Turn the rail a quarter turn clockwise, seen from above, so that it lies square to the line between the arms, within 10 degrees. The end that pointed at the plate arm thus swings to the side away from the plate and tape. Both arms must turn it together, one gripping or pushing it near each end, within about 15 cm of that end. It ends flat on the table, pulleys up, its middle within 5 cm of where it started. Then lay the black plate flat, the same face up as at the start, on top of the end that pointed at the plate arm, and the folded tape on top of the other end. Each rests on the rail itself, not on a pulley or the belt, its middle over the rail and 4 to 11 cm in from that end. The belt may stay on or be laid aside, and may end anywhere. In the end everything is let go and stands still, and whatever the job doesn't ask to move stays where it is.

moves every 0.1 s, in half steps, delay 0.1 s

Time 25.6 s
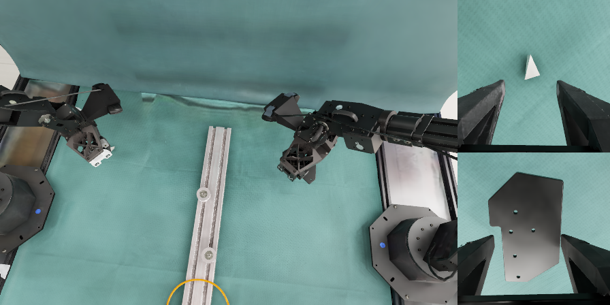C566 R547665312501600497574501568053 L424672328514598512561500421040

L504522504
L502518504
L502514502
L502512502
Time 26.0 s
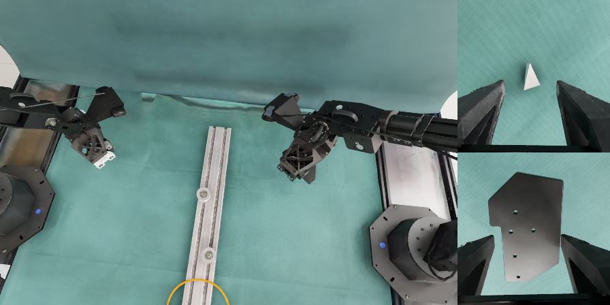C566 R547665312501600497574501568053 L425676329514598512561500421040

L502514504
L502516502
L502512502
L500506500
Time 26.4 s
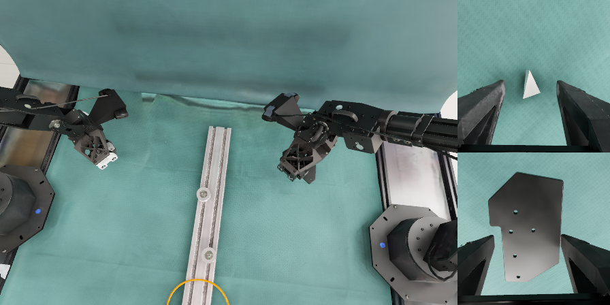C566 R547665312501600497574501568053 L425678329514598512561500421040

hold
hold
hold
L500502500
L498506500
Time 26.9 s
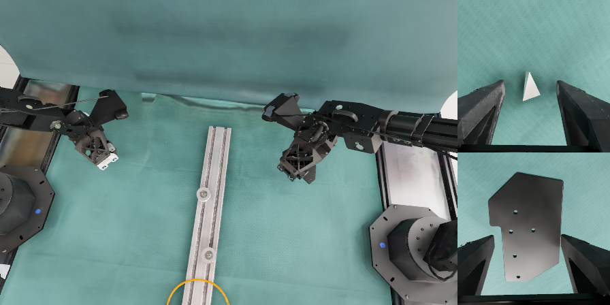C566 R547665312501600497574501568053 L425679329515598512561500421040

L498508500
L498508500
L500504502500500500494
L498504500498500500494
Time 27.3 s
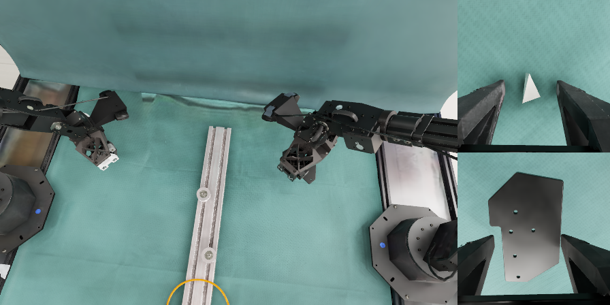C566 R547665312501600497574501568053 L425680329515598512561500421039

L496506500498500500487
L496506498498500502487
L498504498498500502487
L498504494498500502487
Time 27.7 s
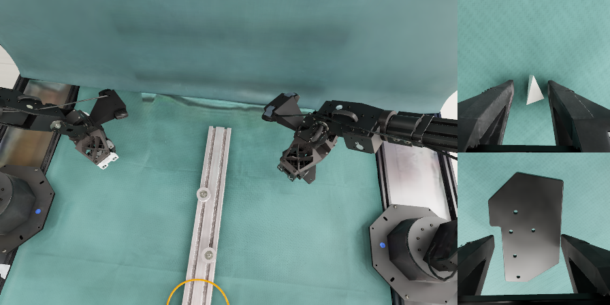C566 R547665312501600497574501568053 L425680330515598512561500421024

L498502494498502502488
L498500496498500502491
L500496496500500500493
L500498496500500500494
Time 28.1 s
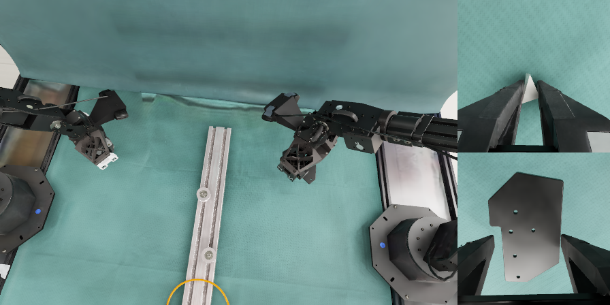C566 R547665312501600497574501568053 L425680330515598512561500421009

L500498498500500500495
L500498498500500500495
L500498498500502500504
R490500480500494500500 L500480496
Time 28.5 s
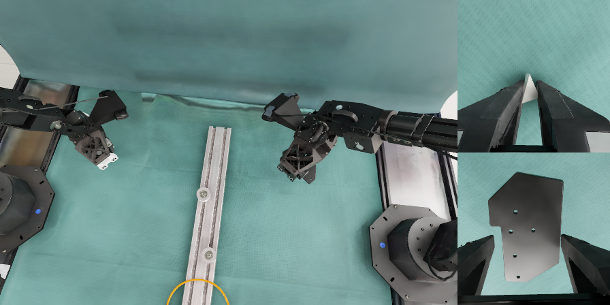C566 R547665312501600497574501568053 L425680329515598512561500421008

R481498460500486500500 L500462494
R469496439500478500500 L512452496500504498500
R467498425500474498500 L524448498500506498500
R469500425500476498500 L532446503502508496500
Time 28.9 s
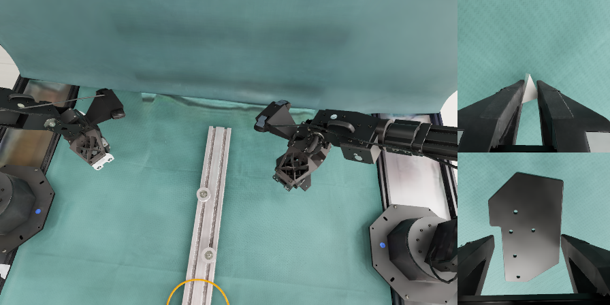C566 R542663306501600498567501574053 L424675327513599510560500420008

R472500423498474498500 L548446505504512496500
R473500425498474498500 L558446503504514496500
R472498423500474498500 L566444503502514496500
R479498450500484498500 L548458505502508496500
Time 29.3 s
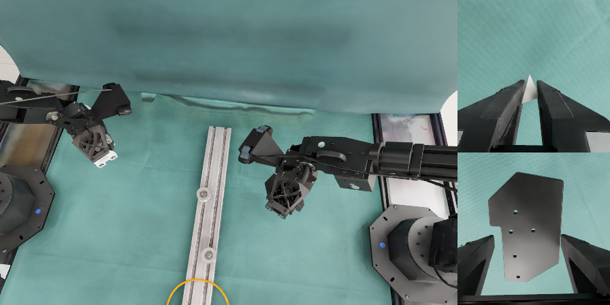C566 R536663292501600498554501584053 L431667326514599509554500416008

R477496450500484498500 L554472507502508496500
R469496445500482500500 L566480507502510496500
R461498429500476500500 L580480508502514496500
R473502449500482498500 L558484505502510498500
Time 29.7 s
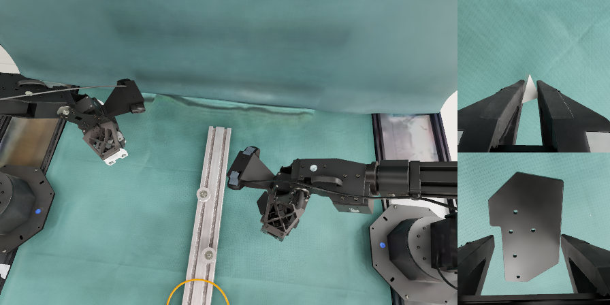C566 R531661282501600499544501590053 L439663326515599508548500412008

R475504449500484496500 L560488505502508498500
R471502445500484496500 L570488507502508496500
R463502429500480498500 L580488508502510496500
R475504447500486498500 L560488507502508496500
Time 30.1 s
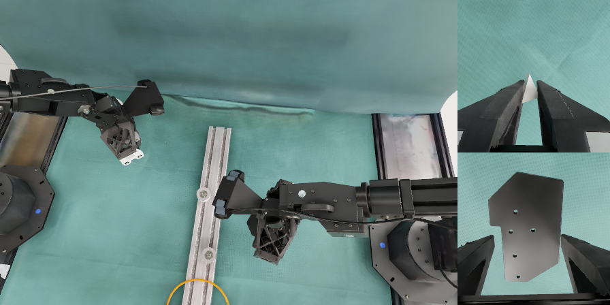C566 R525661272501600499533501594053 L449663326515599507543500410008

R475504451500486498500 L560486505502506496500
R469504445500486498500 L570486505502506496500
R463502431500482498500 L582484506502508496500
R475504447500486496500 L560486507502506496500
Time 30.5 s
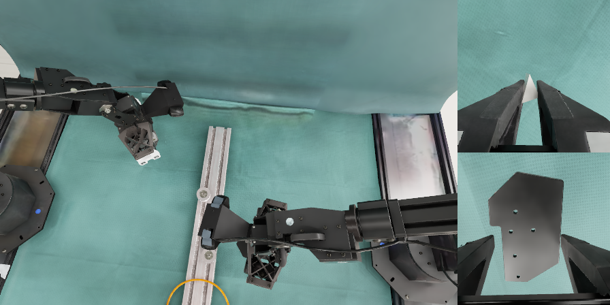C566 R520660262501600499524501597053 L459662325515599507539500408008

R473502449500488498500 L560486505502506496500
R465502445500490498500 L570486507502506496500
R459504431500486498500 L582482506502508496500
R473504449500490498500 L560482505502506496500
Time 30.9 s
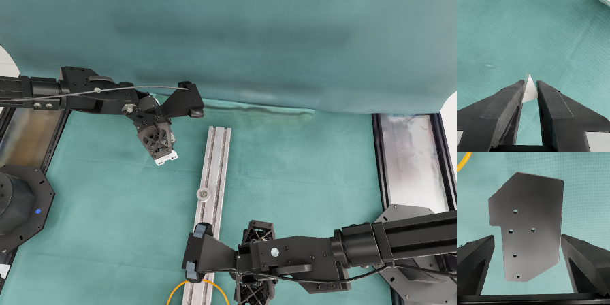C566 R514659253501600499516501599053 L469662325515599506535500406008

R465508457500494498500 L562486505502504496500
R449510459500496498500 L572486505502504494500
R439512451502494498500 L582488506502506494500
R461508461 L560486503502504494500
